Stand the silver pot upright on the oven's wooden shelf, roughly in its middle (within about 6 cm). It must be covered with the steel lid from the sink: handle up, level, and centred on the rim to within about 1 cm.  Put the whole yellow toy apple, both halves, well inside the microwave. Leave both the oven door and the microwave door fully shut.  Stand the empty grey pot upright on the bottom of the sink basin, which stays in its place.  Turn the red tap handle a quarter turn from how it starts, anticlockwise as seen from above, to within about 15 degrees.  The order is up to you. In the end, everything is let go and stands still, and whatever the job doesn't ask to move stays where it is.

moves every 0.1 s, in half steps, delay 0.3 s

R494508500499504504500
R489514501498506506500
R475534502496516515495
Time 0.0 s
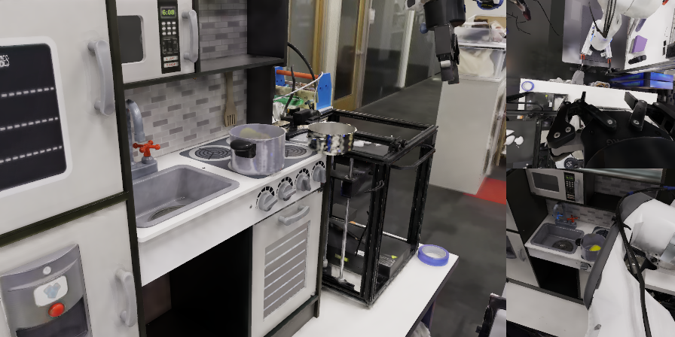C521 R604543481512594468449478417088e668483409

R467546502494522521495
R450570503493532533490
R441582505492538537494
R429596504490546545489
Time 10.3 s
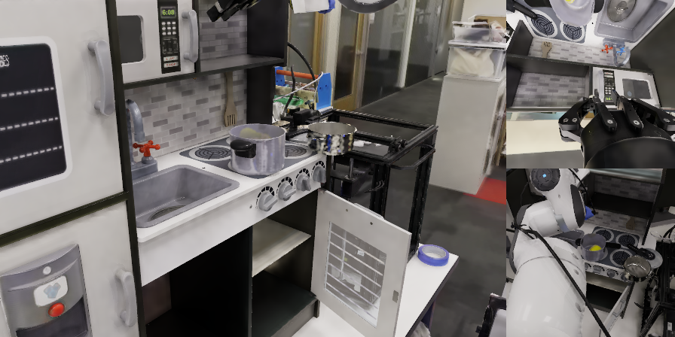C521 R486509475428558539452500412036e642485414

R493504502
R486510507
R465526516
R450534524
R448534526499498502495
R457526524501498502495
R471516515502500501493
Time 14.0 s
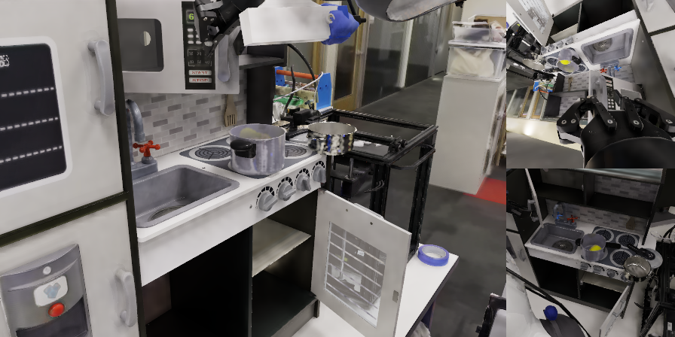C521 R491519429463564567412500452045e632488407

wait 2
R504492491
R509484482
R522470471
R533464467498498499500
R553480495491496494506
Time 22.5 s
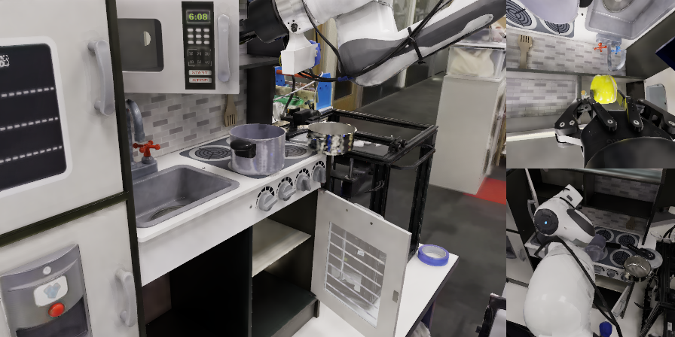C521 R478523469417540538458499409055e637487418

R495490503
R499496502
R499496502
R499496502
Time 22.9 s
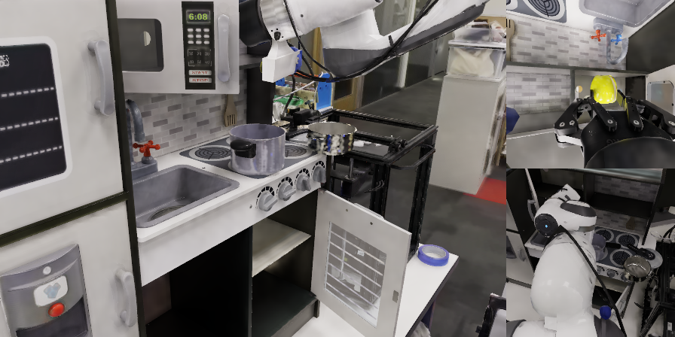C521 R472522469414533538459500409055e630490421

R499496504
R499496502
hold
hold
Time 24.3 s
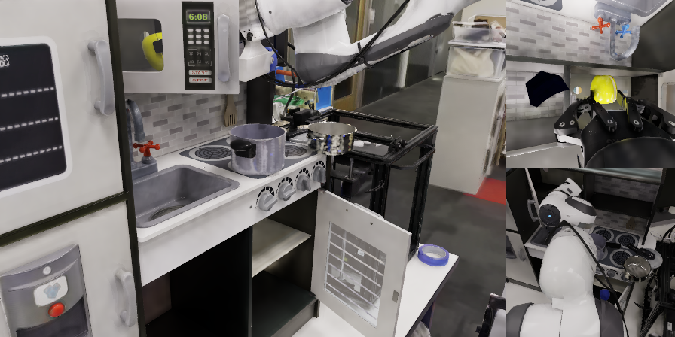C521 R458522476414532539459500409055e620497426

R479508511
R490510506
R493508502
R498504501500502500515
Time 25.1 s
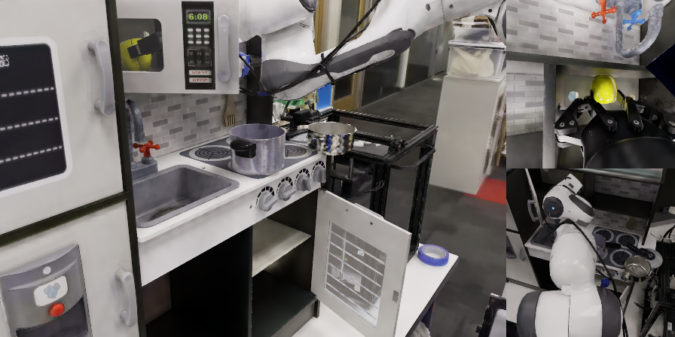C521 R447526480414532539459500409058e609506431

hold
hold
hold
hold
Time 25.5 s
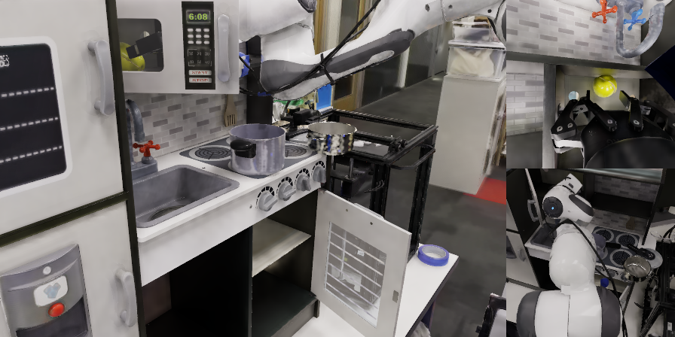C521 R447526481414532539459500409070e609506431

R511498497
R523498492
R555494479
R576492468
R596492459499500498495
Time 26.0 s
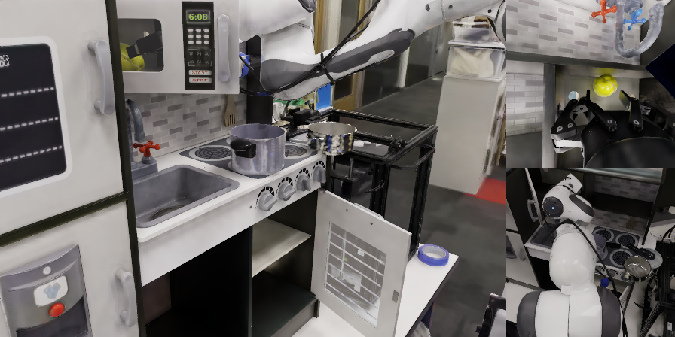C521 R448525480414532539459500409070e611505430

R600494456497502497495
R611494446496502493480
R619490438494502490485
R629490432493502486471
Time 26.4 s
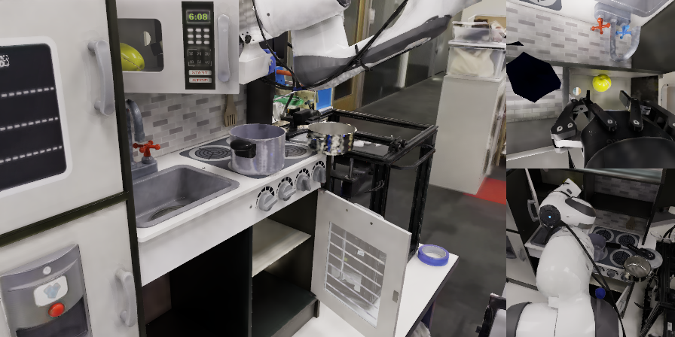C521 R462523474414533539459500409067e622495423

R630492431494500484480
R629492432494500484472
R627492432493500486482
R611492430493502488469
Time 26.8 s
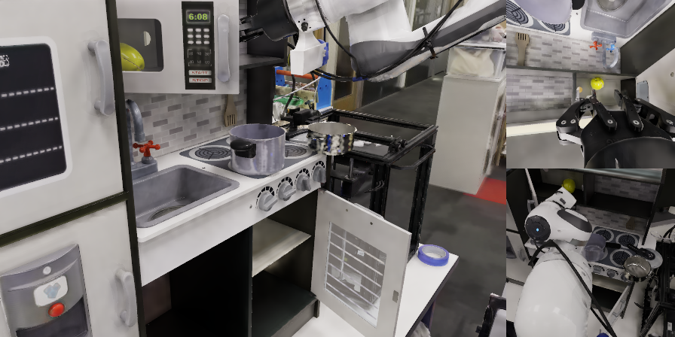C521 R485520461416540538459500409042e645485414

R595494428493502488478
R550496420495504488483
R516498415494504490493
R467502407496508493500
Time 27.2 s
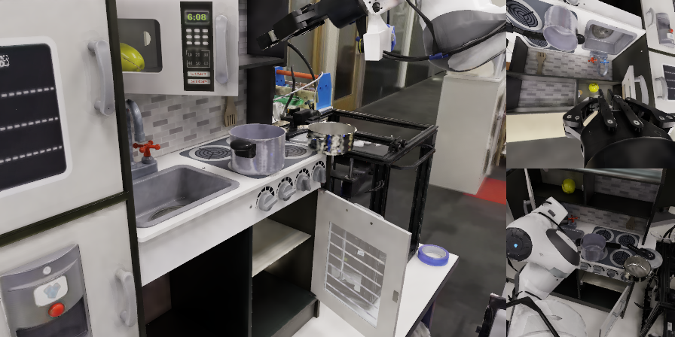C521 R509517446420548536459500409012e670483407

R440502404496508493500
R424502420497508495500
R428500444499508498500
R433496489500506500500
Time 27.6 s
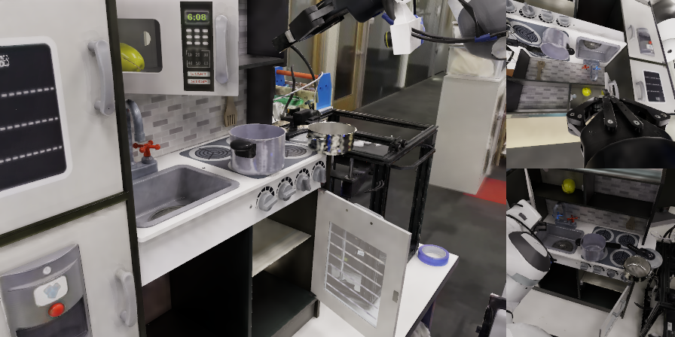C521 R510517427425555536456500410000e674484404

R434498508
R448496524
R464498518
R488498505
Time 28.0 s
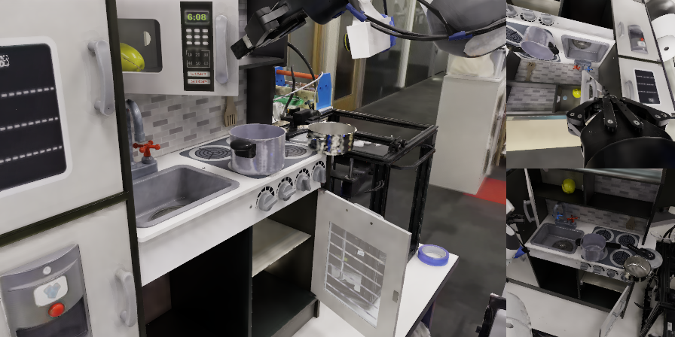C521 R495518417427557538453500412000e659483403

R499498504
hold
hold
hold
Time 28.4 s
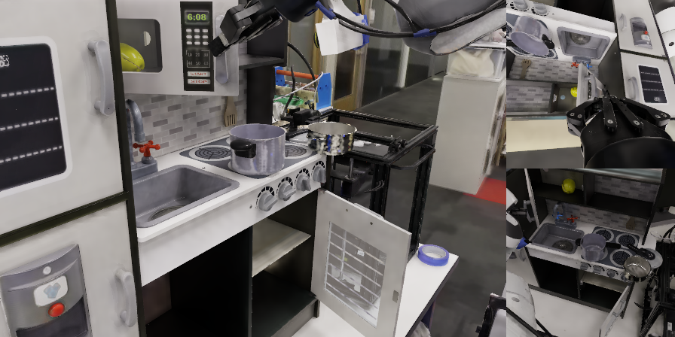C521 R489517419427557538453500412000e652483404

hold
hold
hold
hold
hold
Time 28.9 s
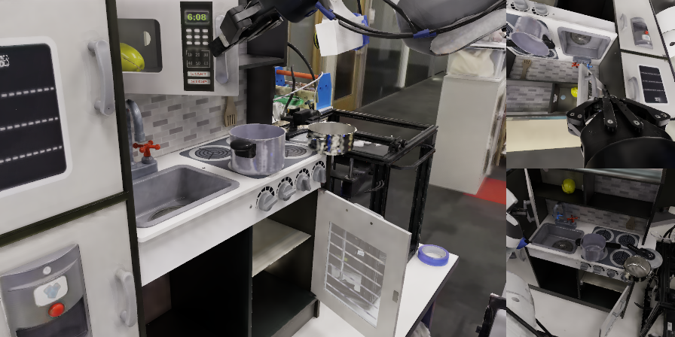C521 R489518420427557539453500412000e652483404

hold
R503500513
R506500526
R512502559
R514502580
R508502605
R500500610
R486502610
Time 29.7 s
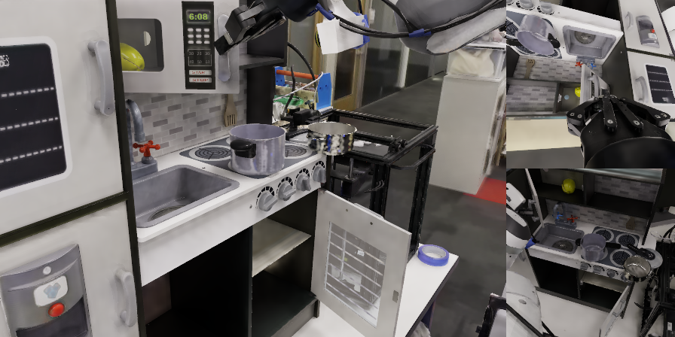C521 R491518428428557540452500412000e653483405

R476500609
R460500607
R451498607
R445498593
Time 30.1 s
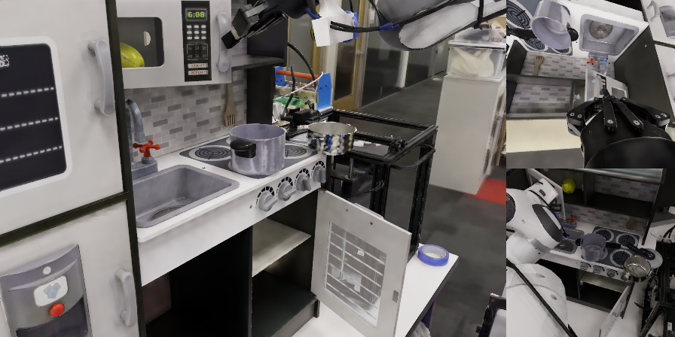C521 R491518451428557539452500412000e651484409

R444498580
R457498553
R471498534
R487498511
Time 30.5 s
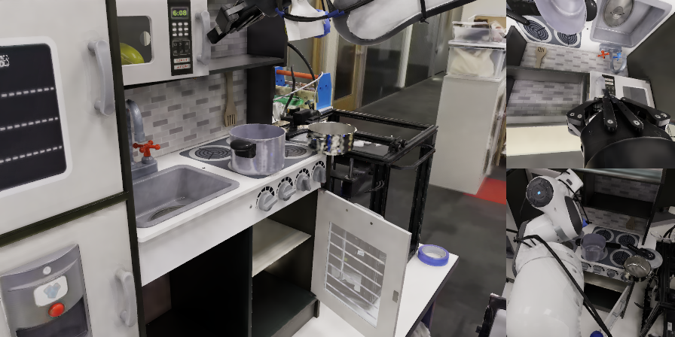C521 R482518472428557539452500412000e640486414

R495498503
hold
hold
R496500501
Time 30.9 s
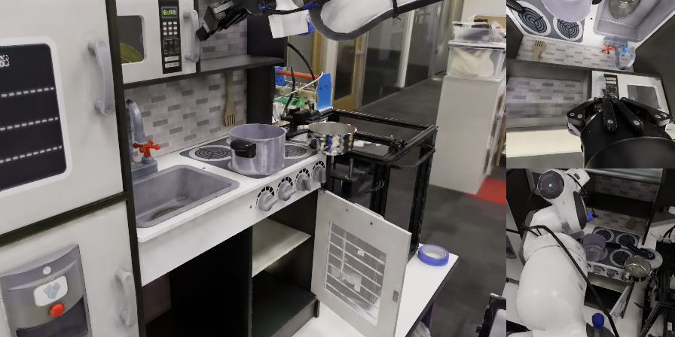C521 R478518478427557539453500412000e634488417

R493500502
R490500506
R490500508
R492500508
R500500500
hold
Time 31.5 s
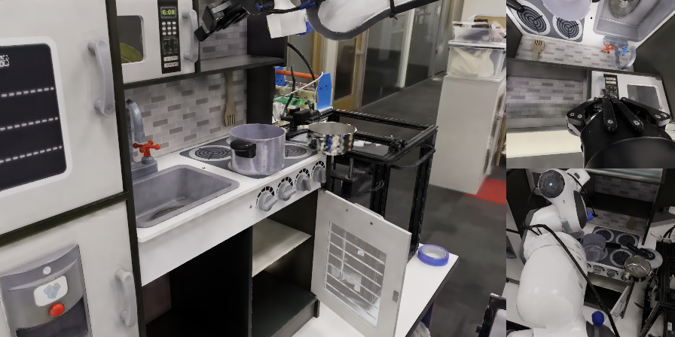C521 R477518479427557539453500412000e633488418

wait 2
R510504494
R520508489
R540516475499502498500
R552520466
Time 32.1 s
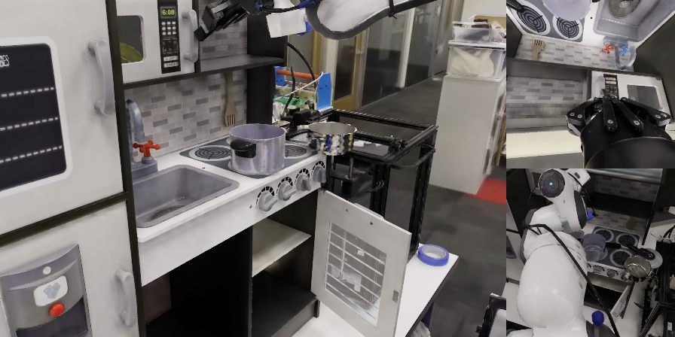C521 R477518479427557539453500412000e634488417

R544540460490514491514
R530556458483524485500
R501574455476538473507
R487578453471544470500
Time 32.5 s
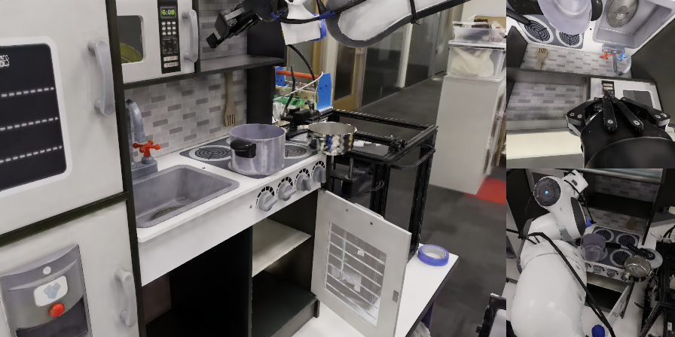C521 R484522474429559539451499413001e638486415

R477586455468550465504
R474590456467550467506
R466604462468550471512
R459614469471550476505
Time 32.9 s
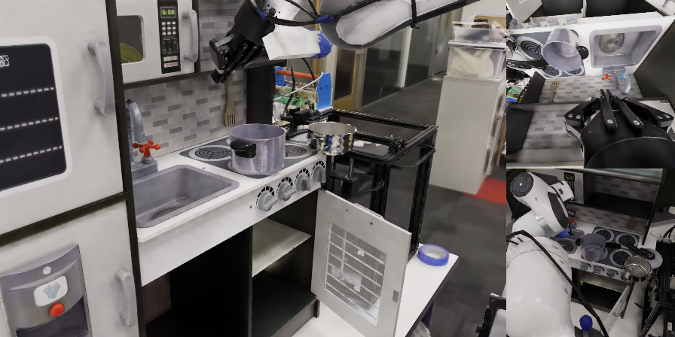C521 R486538464454578543428495431010e633489414

R451622489481544485514
R448616501490536491508
R457592505494528498511
R467574506496522499505
